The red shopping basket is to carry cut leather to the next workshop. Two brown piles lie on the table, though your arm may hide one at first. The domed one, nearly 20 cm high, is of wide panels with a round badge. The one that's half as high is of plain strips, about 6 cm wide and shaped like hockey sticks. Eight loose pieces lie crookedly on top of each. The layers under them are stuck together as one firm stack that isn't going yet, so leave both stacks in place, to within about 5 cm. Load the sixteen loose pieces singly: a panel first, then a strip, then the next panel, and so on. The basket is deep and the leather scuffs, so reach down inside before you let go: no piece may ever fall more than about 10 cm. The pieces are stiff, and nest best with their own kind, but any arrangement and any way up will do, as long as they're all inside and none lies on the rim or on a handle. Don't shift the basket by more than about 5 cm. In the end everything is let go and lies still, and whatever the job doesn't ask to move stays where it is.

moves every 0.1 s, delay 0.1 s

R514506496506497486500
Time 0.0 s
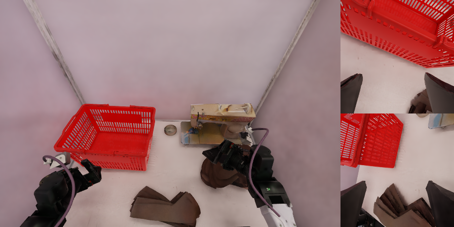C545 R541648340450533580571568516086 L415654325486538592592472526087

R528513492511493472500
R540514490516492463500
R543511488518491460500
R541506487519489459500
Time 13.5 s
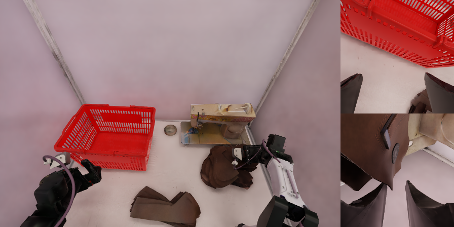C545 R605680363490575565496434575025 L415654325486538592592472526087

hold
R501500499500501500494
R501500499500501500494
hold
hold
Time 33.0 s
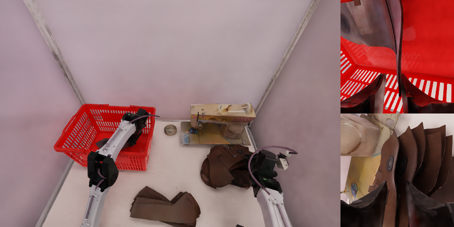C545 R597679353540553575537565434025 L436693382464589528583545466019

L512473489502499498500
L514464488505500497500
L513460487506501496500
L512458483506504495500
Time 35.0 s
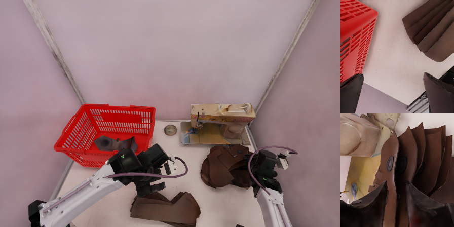C545 R597679353540553575537565434025 L474663318513592536528532409084

L555553440493529491500
L545554451494524491500
L536553461494520492500
L523541479496512493500
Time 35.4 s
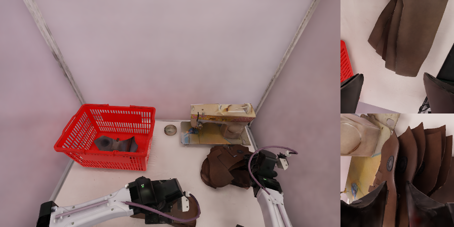C545 R597679353540553575537565434025 L486684299518596523500523403084

L514530491497507494500
L512516496498504493500
L510509496498504494500
L509504495498503495500
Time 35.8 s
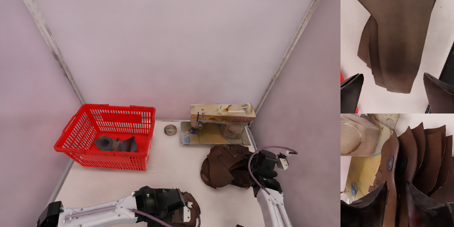C545 R597679353540553575537565434025 L487691298520595522497523403084

L507503495498503496500
L505503494498503496500
L505503494498503496500
L504502495498502497500
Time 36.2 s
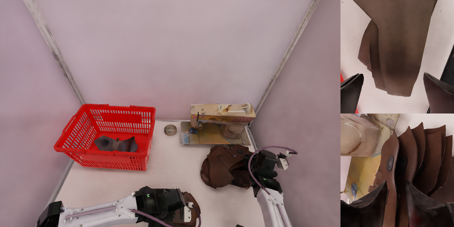C545 R597679353540553575537565434025 L488692298522595521496522403084

L504499496499502497500
L503497497
L501497498
L499497499
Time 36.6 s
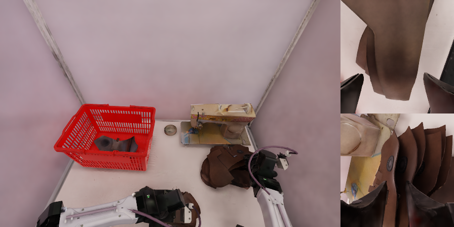C545 R597679353540553575537565434025 L489692297525595520496521402084

L499498500
hold
hold
hold
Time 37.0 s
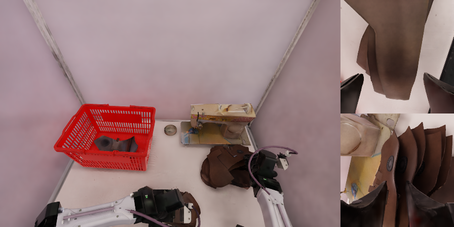C545 R597679353540553575537565434025 L489691297526595520496522402084

L501503500
L502504499500500499500
L502505498
L502507497
L502505497
L502503497
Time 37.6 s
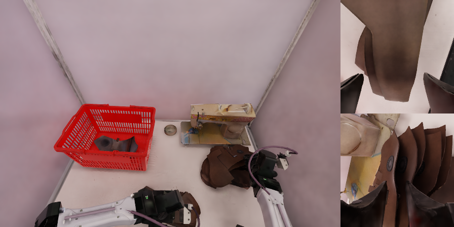C545 R597679353540553575537565434025 L489693296525595520495521402084

L502501498
L503499499
L503499500
L503501500
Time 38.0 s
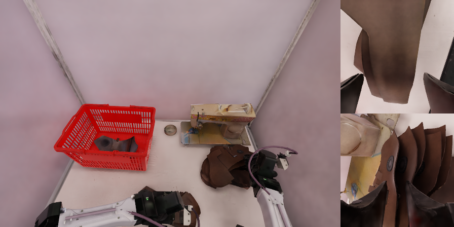C545 R597679353540553575537565434025 L489694296525595519495521402084

L503502500
L502504501
L501505500
L501505501
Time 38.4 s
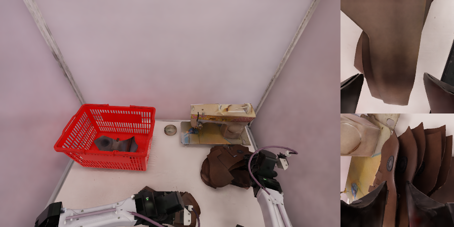C545 R597679353540553575537565434025 L490695296526594520495522403084

L500505501
L500504501
L500503501
hold
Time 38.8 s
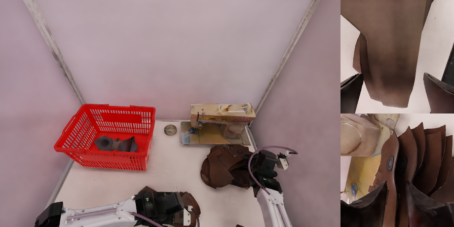C545 R597679353540553575537565434025 L489696296526595520495522403084

hold
hold
hold
hold
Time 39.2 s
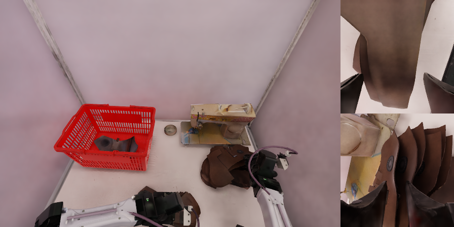C545 R597679353540553575537565434025 L490696296527594520495522403084

hold
L500501500
L500502500
L500502500
hold
L500501499500500500463
L500501500500500500463
L500501500500500500473
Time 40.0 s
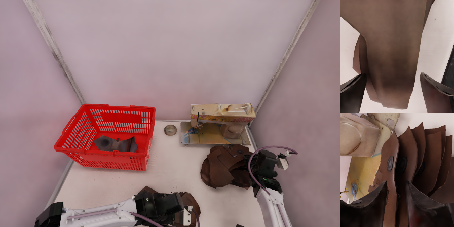C545 R597679353540553575537565434025 L490696296527594520495522403062

L500501500500500500486
L500501500500500500486
L500501500500500500486
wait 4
R499500501503502500500 L494484496498498502490
R498500502506504500500 L488468493496496504490
R497500503508506499500 L487444504493487498490
R499498504509507499500 L489424517493478491490
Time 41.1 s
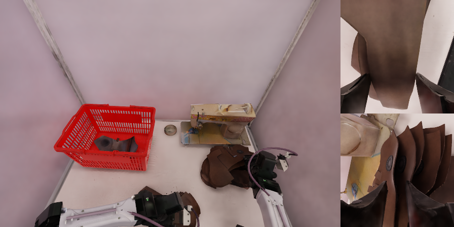C545 R597680352541552575536567435025 L489694296525595518496520402062

R500497504507506499500 L485421529492470485490
R503496504505505499500 L479425534491465484490
R503495503503504499500 L475436532489465484490
R502496502502503498500 L476442530488465484490
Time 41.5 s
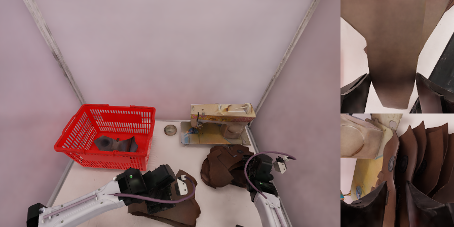C545 R596680353544548576533570437025 L486669308536590523532511406062

R501497502502502498500 L476448529488466484490
R501498502 L477451529488466483490
R503500504 L477457531488466483490
R504501506 L477463533487466483490
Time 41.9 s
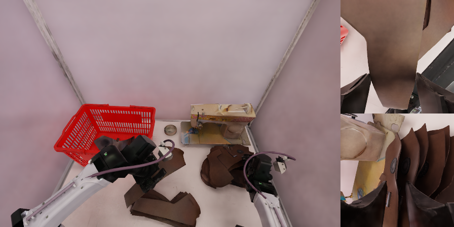C545 R597679353545546576533571438025 L480654318542586530561497421062

R505504510 L476470534486466483490
R506507513 L475473534485466483490
R507507515 L474476534486466482490
R506503516 L473478535486466481490
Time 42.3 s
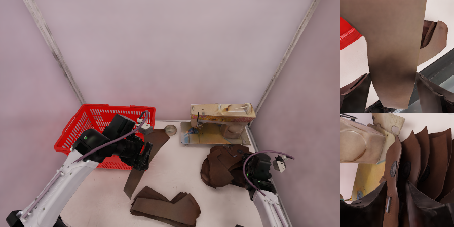C545 R598681356546546576533570437025 L470644333544581539585476453062

R506500515 L472481535486467481490
R507499514 L471482536487467480490
R506497511 L471484537487467480490
R504496508 L470485536487466480490
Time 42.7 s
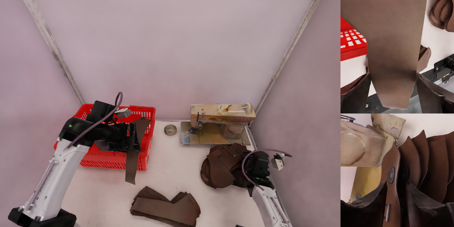C545 R599683359546545576533571438025 L459639345543578546590457489062

R503496505500499501495 L469486538488466479490
R502496505500499501495 L468488538488466479490
R502496505500499501476 L466493539488466480490
R502495505500499500479 L465494542489465480490
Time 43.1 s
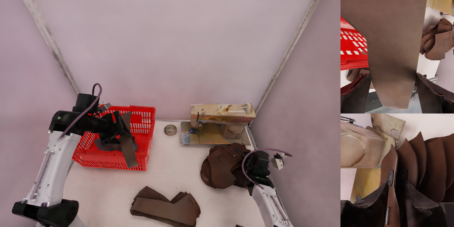C545 R599683360546546576533571438016 L449637355540576551580444522062

R501495504500499500488 L462502545489465482490
R500498501 L458507547489464483490
L453521549489464489490
R498502499 L450534550488465493490
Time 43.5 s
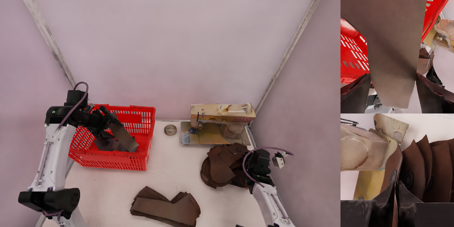C545 R600681361547545576533572438003 L437640367533578553556439555062

R497495498 L451552541486468501490
R497489496 L453566533483471506490
R496483494 L461579520481476511490
R495479492 L467585512479479514490
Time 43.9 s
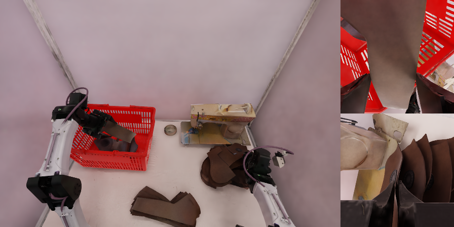C545 R600681361546546576532571437003 L425656377519586547536450579062

R495482493 L474589502479482516490
R496488495 L481588497479484517490
R497495496 L491578491481488516490
R498498497 L498567489484492514490
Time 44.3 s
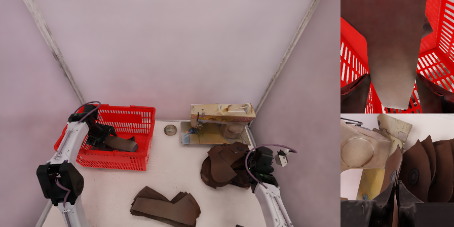C545 R599676359546546576532571437003 L419683376502597526526474593062

R498497498 L500548490489495511490
R498496499 L499534492492496509490
R498495499 L496519497495497507490
R499496499 L495512499497498506490
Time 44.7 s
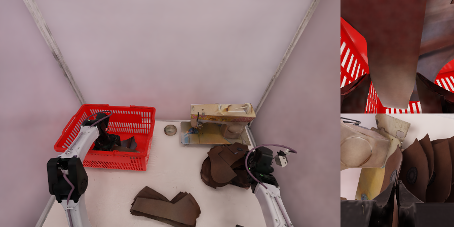C545 R599676359546546576532571437003 L421697372493599515524487596062

R499498499 L494510498497499505490
L494509498497499504490
R500502500 L494509498497499504490
R501502500 L494508498497499504490
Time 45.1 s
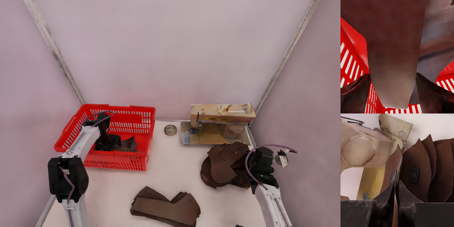C545 R599675359546545576533571438003 L421697372492599515523487596062

R501502500 L494508498497499504490
R501502500 L494508498497499503490
R501502500 L495507498497499502490
R501502500 L495507498497499501490
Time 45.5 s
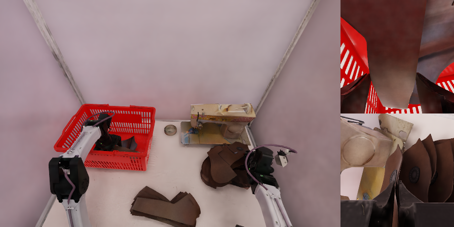C545 R599675359546545576533571438003 L421697372490598515524488596062

R501502500 L495507499497499501490
R501502500 L495506499497499501490
L495506498497499501490
L495506498497499501490
L495506498497499501490
L495506499497499501490
L495506499497499501490
L495506499497499501490
L495506499497499501490
L495506499498499501514
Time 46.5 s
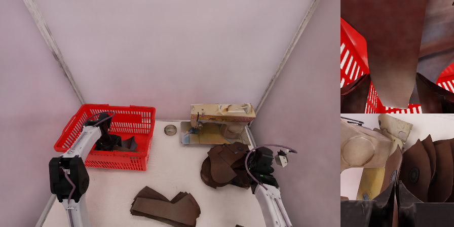C545 R599675359546545576533571438003 L421698372490599514524488596062

L495506499498499501510
L495506499498499501508
L497500499
L499495499
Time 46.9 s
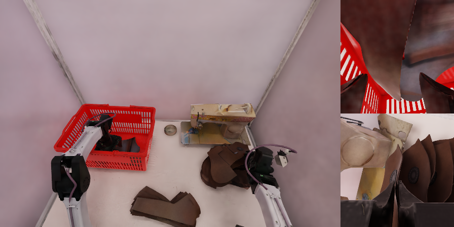C545 R599675359546546576533571438003 L420701372488599512524491597072

L499494499
R487495497495498509498 L503474498501500500500
R475489495490497518498 L506454496501501501500
R462475496488495524498 L520432509510503504500
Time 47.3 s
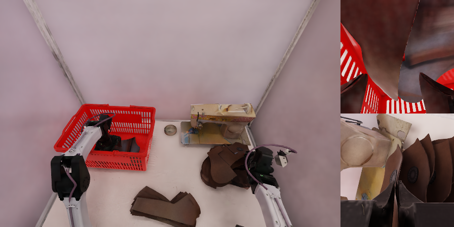C545 R598676358545548575532570436003 L420699372488599511523492597072

R451463499490493528498 L533420520519506506500
R443467499489492530498 L550419517524508509500
R440476497486491532498 L560415512527510510500
R438484497485491532498 L562410499530509510500
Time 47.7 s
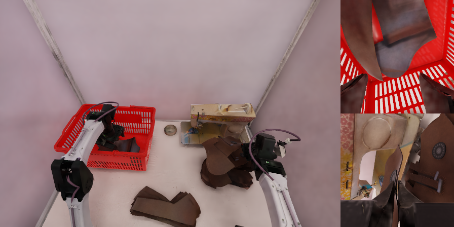C545 R587662362530559575522572434003 L429681378484595527529479593072

R438485497485492532498 L560406491533508510500
R437486496486493531498 L558409480534507509468
R438484497486493531498 L558412476535507509468
R438483497486494531498 L559422470535507508477
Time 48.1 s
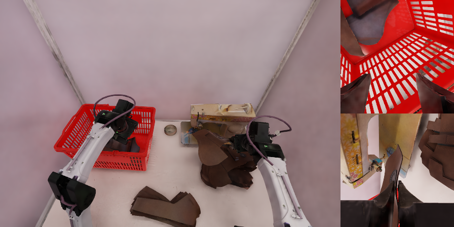C545 R569656365505572569509569428003 L453655373481580558545455577041

R439482497486494531498 L560430467534506508500
R439481497486495530498 L562437464535506506500
R439480496486495530498 L563437463536505505500
R440479499486495530498 L562440461536504503500
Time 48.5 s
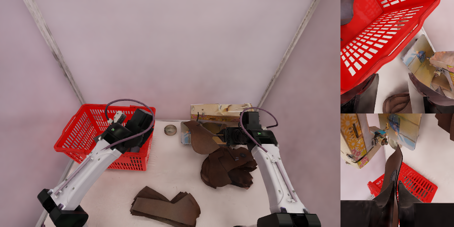C545 R555652369485576563499563423003 L472642362484561577558442558040

R440477502487496530498 L562439459536504501500
R442477509488496529498 L561441457535502500500
R443477513490496528498 L560442454534502499500
R443478517495494525498 L560442454531501498500
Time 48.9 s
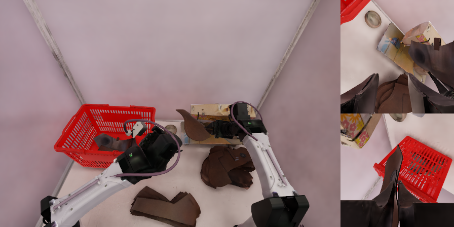C545 R540648374465575556489556418003 L495629346493535594565430531040

R443479518500491522498 L562448456528500498500
R445484514504489518498 L554462476520499498500
R447487511507487516498 L547473492514500498500
R460489505506489512498 L524481510508499498500
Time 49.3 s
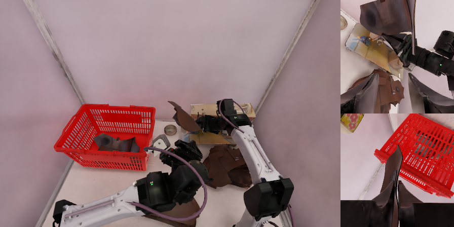C545 R523647381449569552488554416003 L518619333499510600566425508040

R471493501503491510498 L505482518505498498500
R482496498500495508498 L496482515503498497500
R489497496498496506498 L496484509502499497500
R491497494497497505498 L501487501
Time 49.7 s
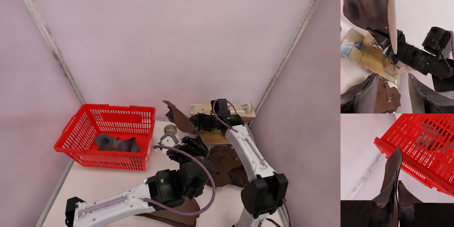C545 R518647383444564552489557419003 L518617338495507600565424508040

R491495493497497505498 L504491498
R491495493497497505498 L504491498
R491495493497497505498 L504491498
R493495494498497504498 L504493498
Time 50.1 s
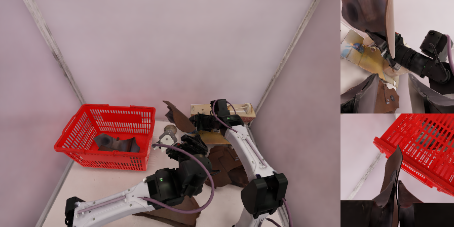C545 R517646382442563551489556418003 L518615338495506600564424508040

R495496496498498503498 L504497498
R498497498 L505500498
R500498499 L504501499
R501498499 L503501499
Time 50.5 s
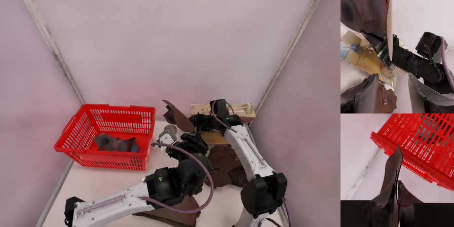C545 R515646381439562549489555417003 L518614338496506600564423507040

R501497499
R501498499
R501498499
hold
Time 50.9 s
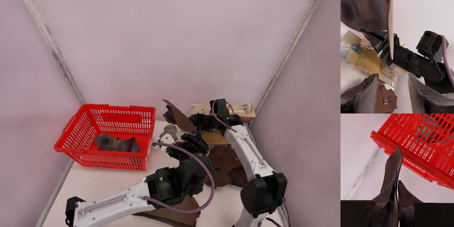C545 R515645381439562549489555417003 L518614338496506600564423507040

hold
hold
hold
hold
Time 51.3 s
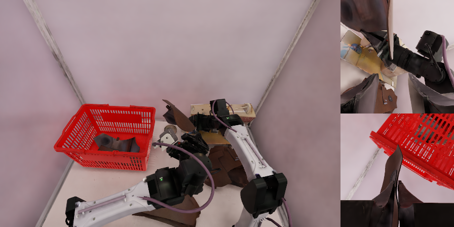C545 R515646381439563549489554417003 L519614338496506600564423507040

L498502514
L496503528
L496504535
L495506540
L499506531
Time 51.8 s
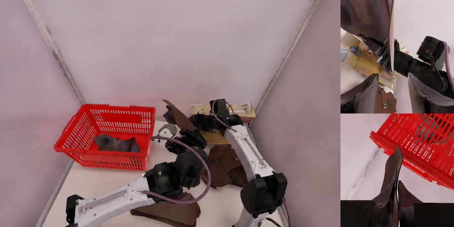C545 R515646381439563549489554417003 L517615346495506600563423508040

L503504522
L503500513
L501497508
L499497506
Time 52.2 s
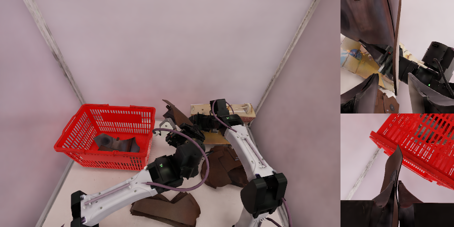C545 R515646381439563549489554417003 L518617351497507600564424507040

L498497505
L498497505
L497498505501498500490
L498498505501498500490
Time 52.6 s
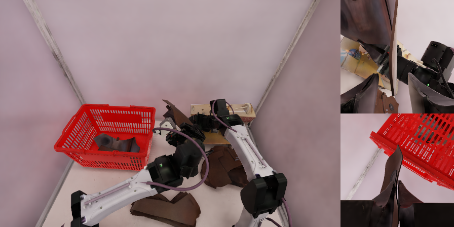C545 R516646381439563549489554417003 L518616351497506600564424507039

L499500503500499500492
hold
hold
hold
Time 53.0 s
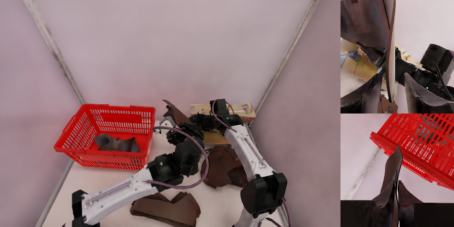C545 R516646381440563549489554417003 L518616352497506600564423507030

L499501500500499501470
L499501500500499501470
L499501500500500501481
hold
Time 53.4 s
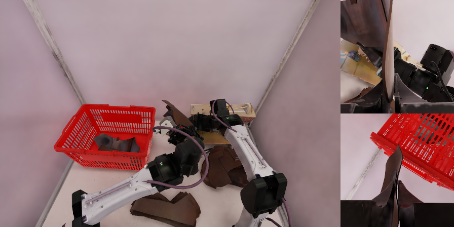C545 R516646381440563549489554417003 L518616352496506600564424507002

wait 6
R500499500501500501518
R500499500501500501518
R500499500501500500516
hold
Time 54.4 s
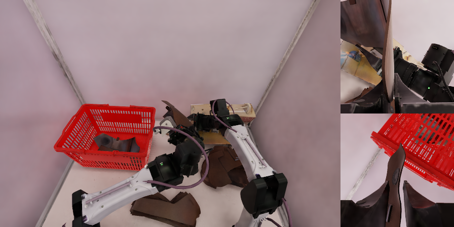C545 R516645381440562550489556418019 L518617352496506600565424507002

R500503500 L500498499
R500503500 L500497499
R500503500 L499497499
R506498492498499500500 L500497499
R513492485497499500500 L500497499
R522486479498499499500 L499498499499501502498
R528482475499500498500 L499498499499502506498
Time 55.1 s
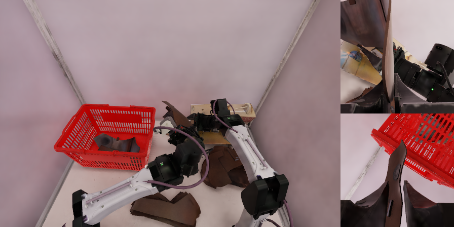C545 R516643380439562549489555417019 L518617352496506600565425507002

R541485470504502494500 L490492502497506518498
R549490466507503492500 L481485504496509528498
R554505461508505489500 L464481507493511535498
R556518461508507486500 L452482508491511539498
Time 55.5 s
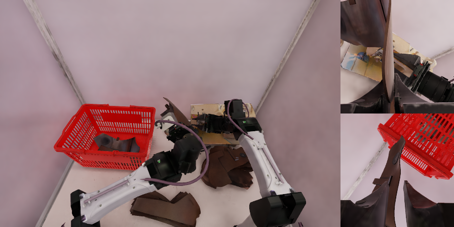C545 R528636371443560556487561422019 L516616354500508600576435505002

R553531464508509485500 L441494507487511541498
R551536470510510483500 L435502504485511541498
R551537474512511483506 L431515502481511539498
R551536477514512482506 L431524500478511537498
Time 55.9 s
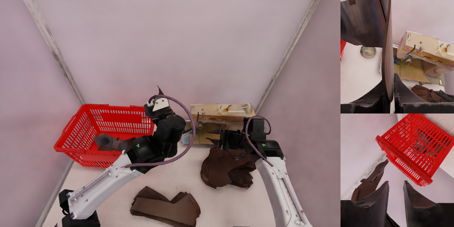C545 R545643355456560567487569429021 L497615360502521598596471504002

R550536478514512482505 L433535500474510534498
R548536478514513482500 L436542500472510532498
R547536480514513482500 L439550500469510530498
R546537480513513482500 L442556501468510529498
